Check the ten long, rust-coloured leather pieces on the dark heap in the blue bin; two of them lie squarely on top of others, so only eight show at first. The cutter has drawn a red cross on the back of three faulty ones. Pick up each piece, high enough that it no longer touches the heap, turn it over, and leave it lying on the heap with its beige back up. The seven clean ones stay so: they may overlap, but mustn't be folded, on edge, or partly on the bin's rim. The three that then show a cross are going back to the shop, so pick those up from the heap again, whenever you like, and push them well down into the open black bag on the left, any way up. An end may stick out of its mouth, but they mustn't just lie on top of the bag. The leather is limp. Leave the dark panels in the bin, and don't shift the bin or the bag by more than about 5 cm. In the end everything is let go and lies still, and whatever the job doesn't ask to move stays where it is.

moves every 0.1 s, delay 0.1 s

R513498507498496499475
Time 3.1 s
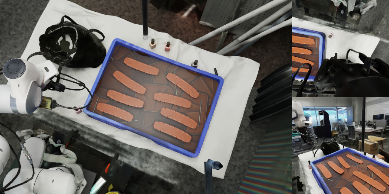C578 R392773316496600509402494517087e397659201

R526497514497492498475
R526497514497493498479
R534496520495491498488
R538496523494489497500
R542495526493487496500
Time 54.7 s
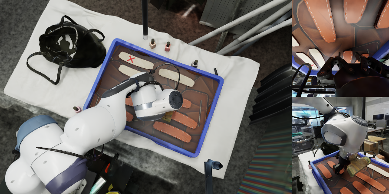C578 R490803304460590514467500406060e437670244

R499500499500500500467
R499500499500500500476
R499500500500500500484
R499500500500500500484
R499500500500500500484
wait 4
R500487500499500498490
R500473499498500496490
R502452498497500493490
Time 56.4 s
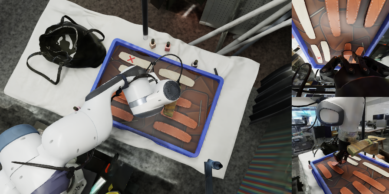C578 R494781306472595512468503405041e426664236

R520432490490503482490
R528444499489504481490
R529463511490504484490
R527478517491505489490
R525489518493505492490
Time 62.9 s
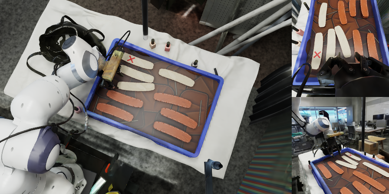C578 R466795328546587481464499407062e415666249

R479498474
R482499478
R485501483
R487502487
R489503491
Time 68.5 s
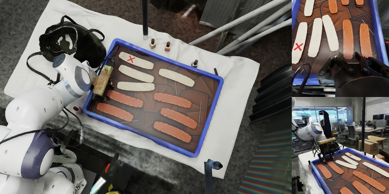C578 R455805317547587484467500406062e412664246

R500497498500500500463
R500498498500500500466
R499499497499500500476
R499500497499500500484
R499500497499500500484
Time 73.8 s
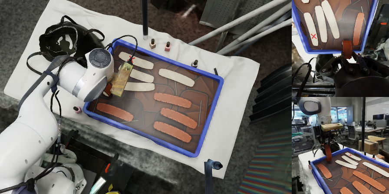C578 R451771319484599505464499407041e408658221

R542532489505501509490
R542530490504500508490
R544529490504500507490
R545529490503500508490
R543528491503500508490
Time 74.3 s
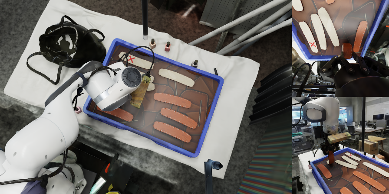C578 R464780314472595512464501407041e414659227

R544530490502500508490
R544531490501500507490
R542531490501499507490
R536529492500499506490
R531526494500499505490
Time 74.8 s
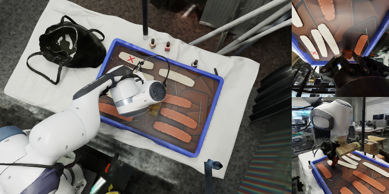C578 R478788309463592516463501407041e421663237

R522521497
R514516500
R508511501499500501517
R505508501499500500517
R504506500499500500517
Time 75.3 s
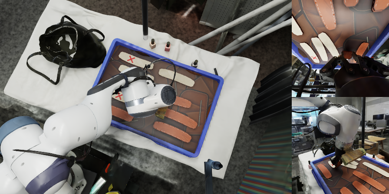C578 R484793308461591516464501407046e426666243

R504506500499500500509
R503506499
R503506499
R503506499
R503504499
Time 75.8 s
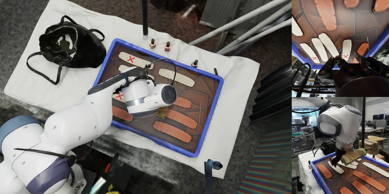C578 R484794308461591515464500407059e427666243

R502502500
hold
hold
R495495487500500497500
R491491472498500494500
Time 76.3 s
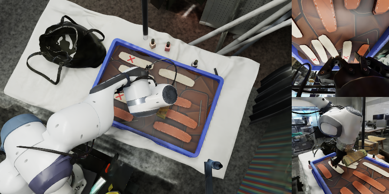C578 R485795308461591515464500407059e427666244

R490491470498500493500
R486492463498500492500
R484494462498501491500
R484497462497501491500
R485498467497501492500
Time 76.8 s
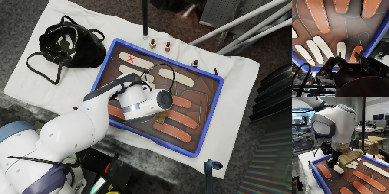C578 R484794299466593512466500406059e424664238

R486500473498501493500
R488502478499502494500
R490504481499502495500
R491504482499502495500
R492503483498502495500
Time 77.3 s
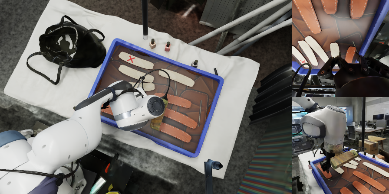C578 R481796293471595510467500406059e421661233

R494501486499502496500
R494501487499502496500
R494501487499502496500
R494501487499501496500
R494500489499501497500
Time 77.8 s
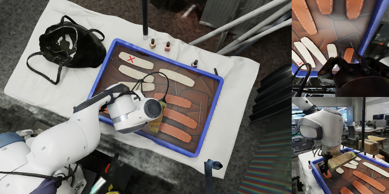C578 R480798290473596509467500406059e420661231

R495498491499502497500
R496497492500502497500
R496497493500502497500
R496497493500502497500
R495497494
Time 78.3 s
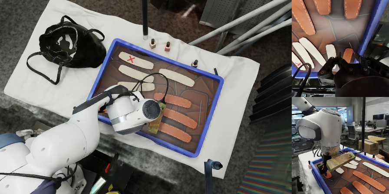C578 R480798289474596509466500406059e420661230

R496497496
R497498499
R498499501
R499501502
R501502502
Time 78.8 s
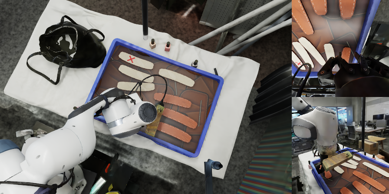C578 R479797287476597510465501406059e418660227

R502502501
R502502500
R502502500
R502502500
R502502501
R502502501
R502502501
R502502501
R502501501
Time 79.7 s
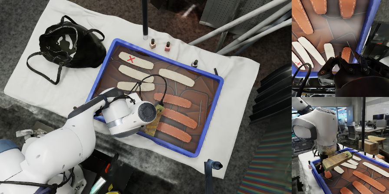C578 R478797287476597510465501406058e418660227

R502500501
R502500502
hold
hold
hold
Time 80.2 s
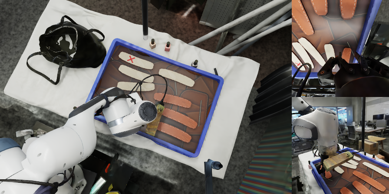C578 R479798287476597509465500406058e418660228

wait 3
R499504500499499498500
R500509500498499496500
R501513499497500494500
R500515498497500493500
R498514497497501494500
R497513497498501496500
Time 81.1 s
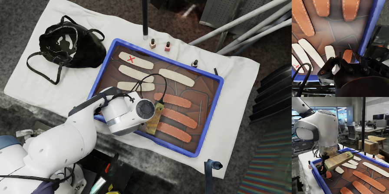C578 R480800288481598507466500406058e419660230

R497511497
R498511497
R498508498
R497507498
R497507499
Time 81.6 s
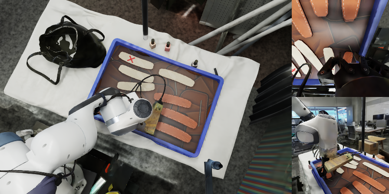C578 R481804287483598505466499406058e420661232

R496505500
R496504500
R496503500
R496502500
R496502500
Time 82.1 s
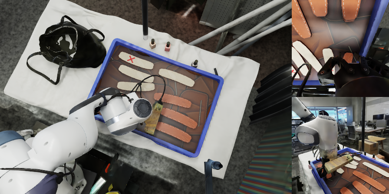C578 R481805287483598505466499406058e420661233

R496501500
R497500500
R498499500
R498499500
R499499499
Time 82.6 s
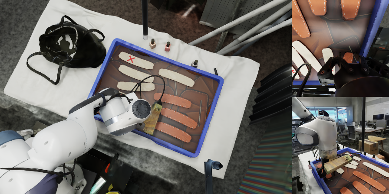C578 R480806287484598506465500406058e420661233

R499499499
R499499499
R499499499
R499499499
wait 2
R500498500
R501498500
R501498500500500500467
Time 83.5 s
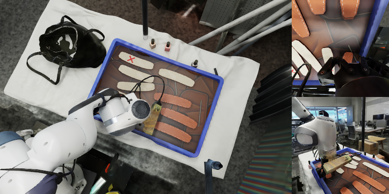C578 R479805287483598506465500406058e420661232

R501498500500500500467
R501498500500500500470
R500500499500500500480
R500501499499500500485
R500501499499500500485
